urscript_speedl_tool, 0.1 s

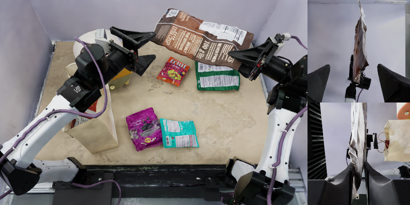R 222 501 429, -79 -4 61, -5 100 1, 18. L -14 510 475, 62 3 78, -1 -100 4, 84. Camera 972, 0 87 48, 100 0 0

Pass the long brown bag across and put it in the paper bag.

speedl(in_tool([0.000, 0.000, 0.000, 0.00, 0.00, 0.00]), a=5) # right
rq_move(220) # right
speedl(in_tool([0.002, 0.008, 0.071, -0.04, -0.03, -0.01]), a=5) # left
rq_move(11) # left
